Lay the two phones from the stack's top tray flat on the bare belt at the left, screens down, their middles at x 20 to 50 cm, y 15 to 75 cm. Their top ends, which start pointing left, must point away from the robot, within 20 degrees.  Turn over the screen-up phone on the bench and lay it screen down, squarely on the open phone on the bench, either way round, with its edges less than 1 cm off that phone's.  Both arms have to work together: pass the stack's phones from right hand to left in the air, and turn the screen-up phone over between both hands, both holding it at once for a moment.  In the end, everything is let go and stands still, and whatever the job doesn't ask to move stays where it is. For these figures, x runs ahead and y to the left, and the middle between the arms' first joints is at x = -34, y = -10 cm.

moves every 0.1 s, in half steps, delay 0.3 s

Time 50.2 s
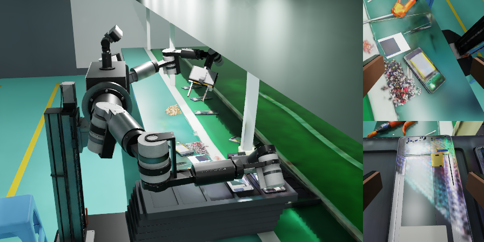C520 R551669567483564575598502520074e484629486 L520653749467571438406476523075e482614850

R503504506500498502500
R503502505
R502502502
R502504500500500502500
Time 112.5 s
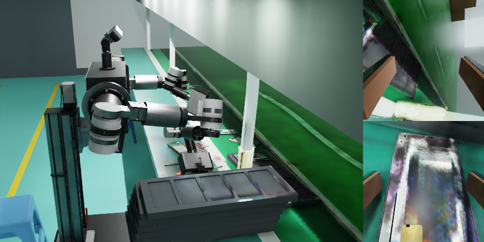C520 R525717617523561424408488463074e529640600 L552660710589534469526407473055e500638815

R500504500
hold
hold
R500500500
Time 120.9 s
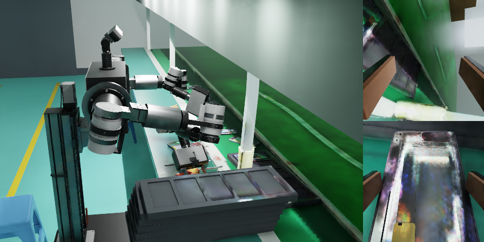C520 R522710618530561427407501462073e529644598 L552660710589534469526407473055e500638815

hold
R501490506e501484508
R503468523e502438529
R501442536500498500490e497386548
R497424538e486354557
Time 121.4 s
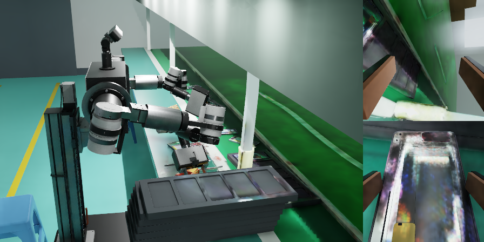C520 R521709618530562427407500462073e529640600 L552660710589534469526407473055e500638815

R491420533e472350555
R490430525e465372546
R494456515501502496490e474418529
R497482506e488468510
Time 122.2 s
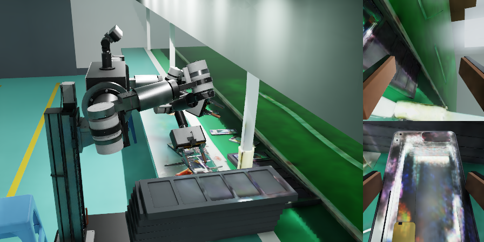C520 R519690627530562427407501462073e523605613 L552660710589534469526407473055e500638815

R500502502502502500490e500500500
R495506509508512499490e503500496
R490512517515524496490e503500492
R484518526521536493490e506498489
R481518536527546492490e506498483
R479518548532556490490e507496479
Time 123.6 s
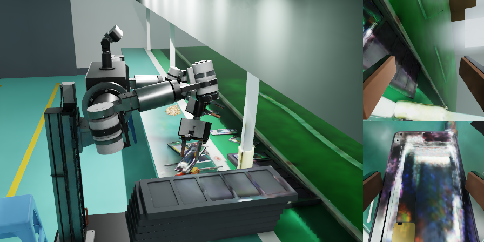C520 R510694659475591468430506571073e527604602 L552660710589534469526407473055e500638815

R525452582517568510490e505496477
R528454571512558512490e504496482
R526458556510546512490e502496486
R521468539509534509490e502498486
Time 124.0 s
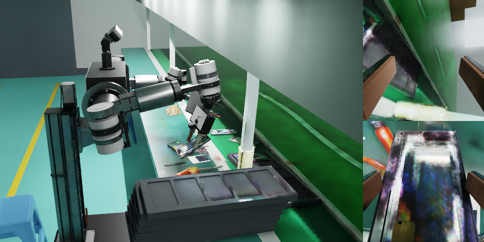C520 R514685679460592501480490597073e528603597 L552660710589534469526407473055e500638815

R515480522505518505490e501498490
R507492509502506502490e500500498
hold
hold
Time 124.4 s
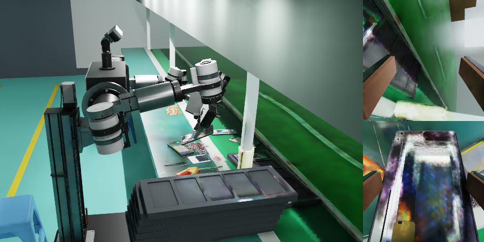C520 R519678688457588517506484599073e528602595 L552660710589534469526407473055e500638815

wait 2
Le499498504
L502502498504506499500e499496510
L503506496508512497500e495492522
L505512497513516496500e492488527
L505516495515520494500e491484533
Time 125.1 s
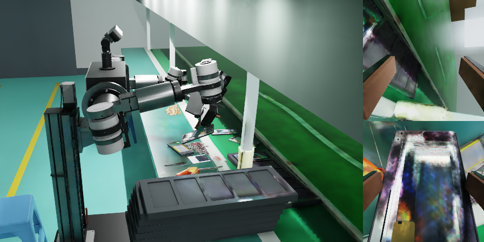C520 R519678688456588517506484599073e528602595 L552660710588534467525407471055e499637817

L503518496517524492500e488482541
L500520498519528493500e485480546
L498524502519532493500e481478552
L493526505519534491500e478476555
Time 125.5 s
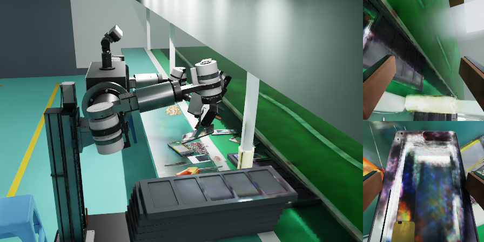C520 R519678688456588517506484598073e528602595 L552663708584534457515411458055e497634823

L488526510520534489500e476476555
L482524514518534488500e472476555
L475522519516536488500e470476556
L471520522514536488500e466476558
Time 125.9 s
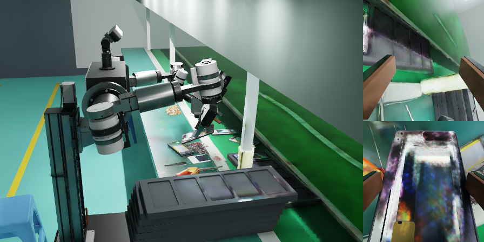C520 R519678688456588517506484598073e528602595 L550669708573536441495418444055e493629835

L468516526510534487500e464478556
L464510529506534487500e462480555
L461504533504532486500e460480553
L459498535502530486500e461482549
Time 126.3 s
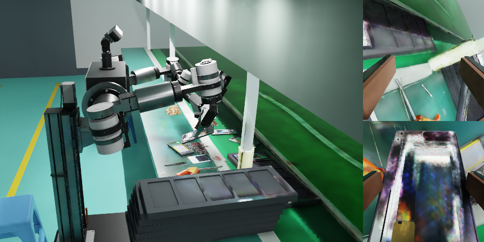C520 R519678688456588517506484598073e528602595 L543673711557536426471425441055e486624846

L459492535498528486500e461484545
L461488533496524485500e462488541
L461486531496522487500e465490535
L466484530493518489500e468488530
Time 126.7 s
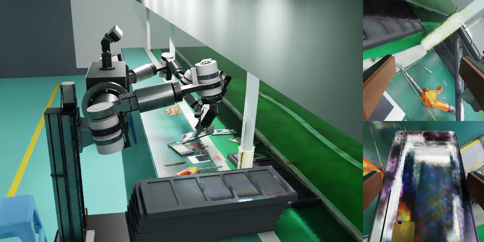C520 R519678688456588517506484598073e528602595 L533672718541531414449430450055e478621857

L472484528493514489500e472490526
L479484523495510491500e477494521
L484488516497508494500e484496514
L491494509e491498507
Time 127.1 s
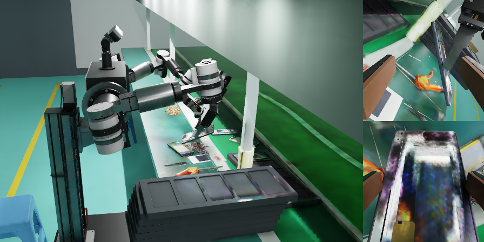C520 R519678688456588517506484598073e528602595 L525669724531524408436433462055e471619863

L497498504e495500503
hold
hold
hold
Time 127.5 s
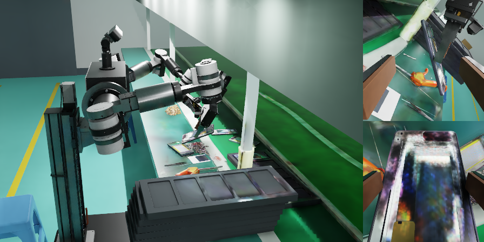C520 R519678688456588517506484598073e528602595 L523667726528522406433435465055e469619865

hold
L486524472492506513500e523520481
L452570410478518539500e572562435
L430596367470524556500e597598399
L441572389476518545500e573586411
L472532452489506519500e528540459
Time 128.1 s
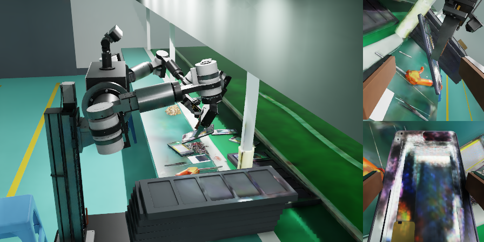C520 R519678688456588517506484598073e528602595 L518674717519517403441423475055e474624860

L495508491
hold
hold
hold
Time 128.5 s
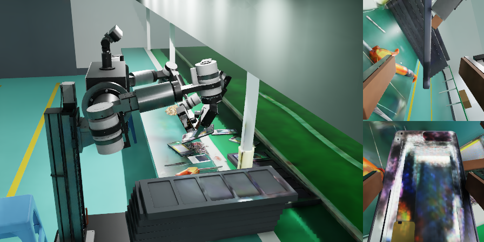C520 R519678688456588517506484598073e528602595 L511683703510509401456411488055e484635848

L503502478e510504483
L507504438e529520454
L504504432e529526450
L499502465e514514476
L499500492
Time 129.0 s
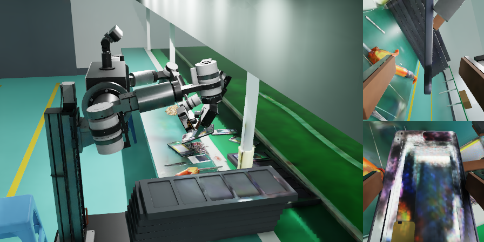C520 R519678688456588517506484598073e528602595 L512683697510509401456411487055e486636846

hold
hold
hold
L500500500500500500460
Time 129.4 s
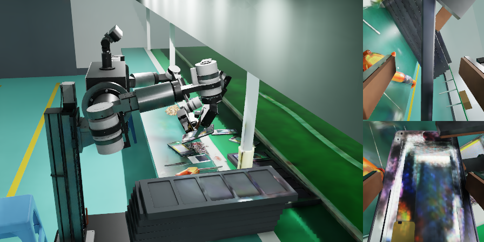C520 R519678688456588517506484598073e528602595 L512684693510509401456411488055e489639841

L500500500500500500460
L500500500500500500466
L500500500500500500480
L500500500500500500493
L500500500500500500493
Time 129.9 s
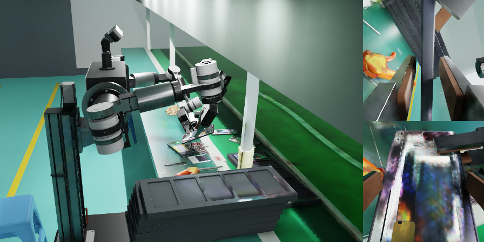C520 R519678688456588517507484598073e528602595 L512684693510509401456411488008e489639841

L500500500500500500493
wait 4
R500500500500500500514
hold
hold
hold
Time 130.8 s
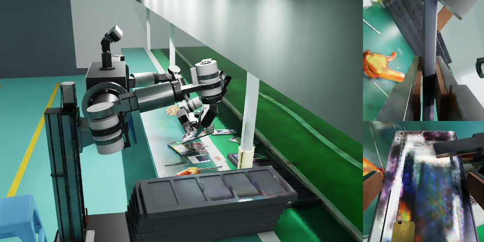C520 R519678688456588517506484598074e528602595 L512684693510509401456411488008e489639841

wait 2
R490482497
R483464494
R482462485
R481466475
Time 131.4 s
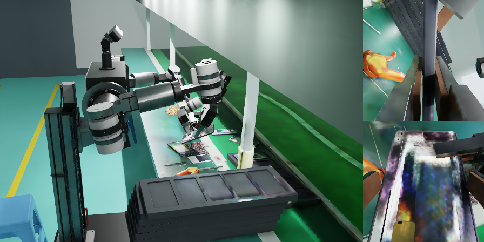C520 R518677688456588517507484598075e528601594 L512684693510509401456411488008e489639841

R490480484
R499494496
hold
hold
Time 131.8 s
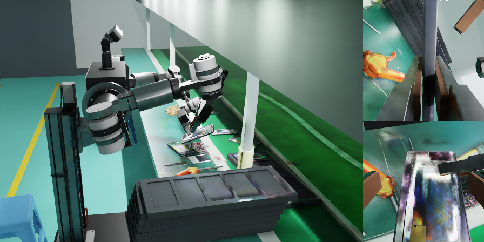C520 R515670685456588517507484598075e528597591 L512684693510509401456411488008e489639841

L512502516e499486506
L546510559506494501493e490460525
L587514615512488502493e475430549
L614506669514482502493e456408569
L623492717516478504493e436396580
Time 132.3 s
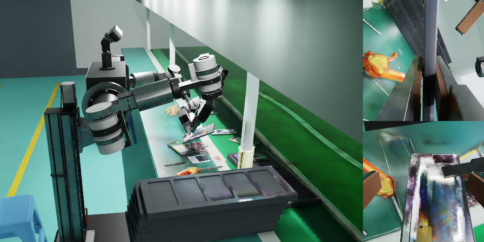C520 R515670685456588517507484598075e528597590 L516685699511511401457411485008e487633844

L614474752515474508493e418394583
L589458769512472512493e401404583
L558448765506472517493e394422576
L527450740501474518493e398444564
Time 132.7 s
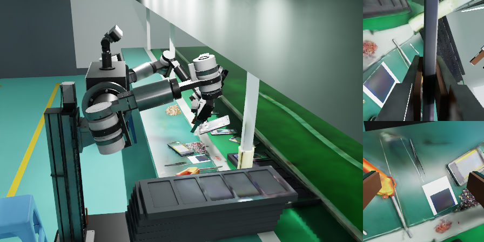C520 R515670685456588517507484598075e528597590 L540684743525522406465411470008e475615859

L502456698500478516493e408462552
L490468646496484514493e428478538
L490482583497490510493e459490520
L496494530e483496508
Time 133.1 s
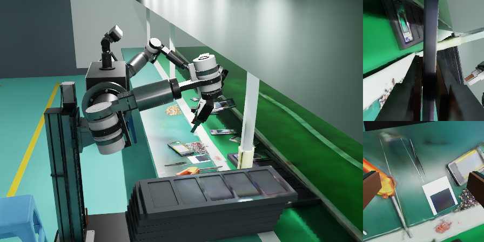C520 R515670685456588517507484598075e528597590 L547674794538529412483409463008e456602872

L499498506
hold
hold
hold
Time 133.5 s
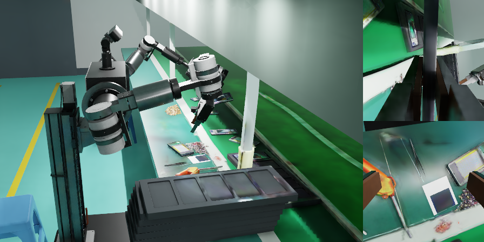C520 R515670685456588517507484598075e528597590 L545672804541529413488408464008e449600876

L505510509e506504499
L516540532505498507493e523510491
L524578558510496514493e543518482
L528604577514494518493e558530474
L526620588515496520493e567542469
L520622588518498519493e570552463
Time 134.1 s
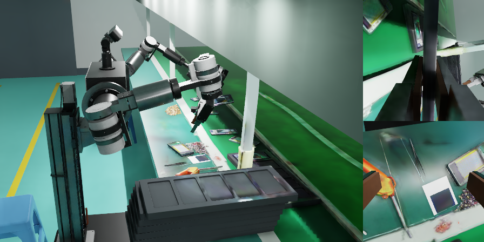C520 R515670685456588517507484598075e528597590 L549680811540534415493408460008e454603874

L513614579518500517493e564554463
L507596564516502516493e555552465
L502574545514502512493e540544471
L499544524509502507493e523526483
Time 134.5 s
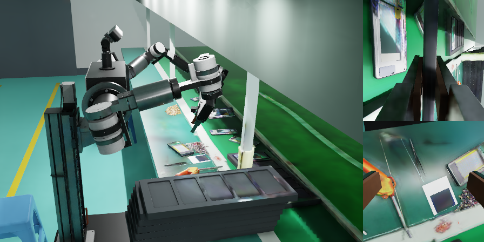C520 R514670685456588517507484598075e528597590 L553705830536549421506414449008e466611867

L499516508e509512493
L500504500
hold
hold
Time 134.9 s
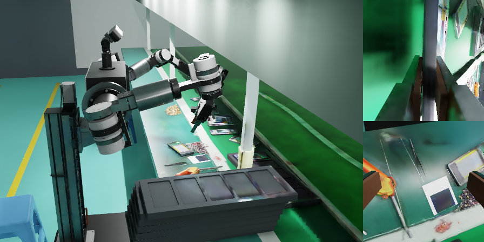C520 R514670685456588517507484598075e528597590 L553715836532557424511418443008e473618863

hold
L500502500
L500504500
L500504500
L500504500e519496482
L500504500e523496479
L502504502
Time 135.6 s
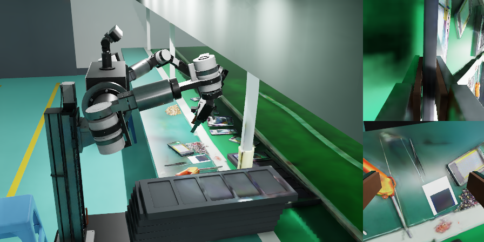C520 R514670685456588517507484598075e528597590 L553716836532557424511418443008e474618862

L500506500
L500506500
hold
L500504500
